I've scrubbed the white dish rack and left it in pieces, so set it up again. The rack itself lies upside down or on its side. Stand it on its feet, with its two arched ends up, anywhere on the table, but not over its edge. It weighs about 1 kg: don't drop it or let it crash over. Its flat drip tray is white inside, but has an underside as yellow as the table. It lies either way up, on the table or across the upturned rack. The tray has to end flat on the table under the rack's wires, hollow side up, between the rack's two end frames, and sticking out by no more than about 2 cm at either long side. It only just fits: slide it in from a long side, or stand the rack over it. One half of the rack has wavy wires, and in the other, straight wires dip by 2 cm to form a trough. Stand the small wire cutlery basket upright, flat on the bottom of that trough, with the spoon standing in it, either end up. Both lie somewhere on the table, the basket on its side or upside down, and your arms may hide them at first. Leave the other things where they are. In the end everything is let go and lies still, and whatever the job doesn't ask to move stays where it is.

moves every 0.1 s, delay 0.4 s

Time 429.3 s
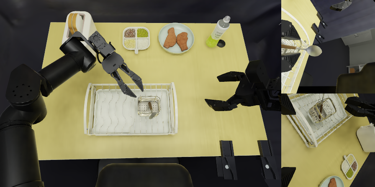C572 R565661308443576531555508583108e631590209 L499663306565539435424522438029e419625282

hold
hold
hold
hold
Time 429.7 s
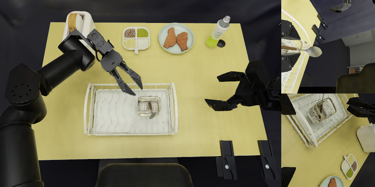C572 R565661308443576531555508583108e631590209 L499663306565539435424522438029e419624283

hold
hold
hold
hold
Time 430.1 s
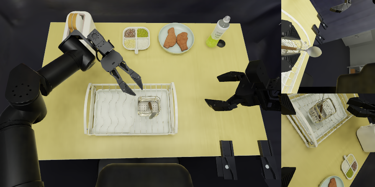C572 R565661308443576531555508583108e631590209 L499663306565539435424522439029e419624283

hold
hold
hold
hold
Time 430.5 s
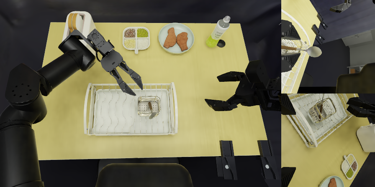C572 R565661308443576531555508583108e631590209 L499663306565539434424522439029e419624283

done
